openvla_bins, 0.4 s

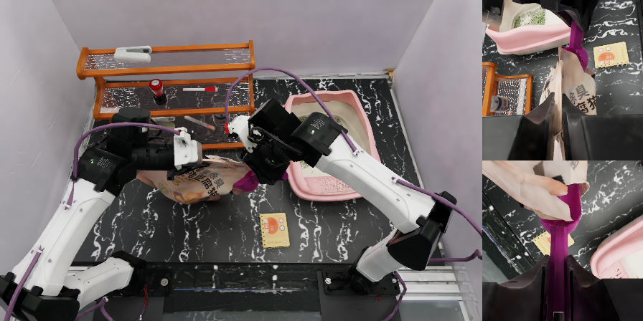R 52 34 787, -42 26 87, 50 -73 46, 20. L -82 3 745, 91 3 42, 6 98 -20, 6. Camera 934, -1 -51 -86

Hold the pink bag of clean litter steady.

123 130 123 137 140 124 0 128 128 128 128 128 128 0
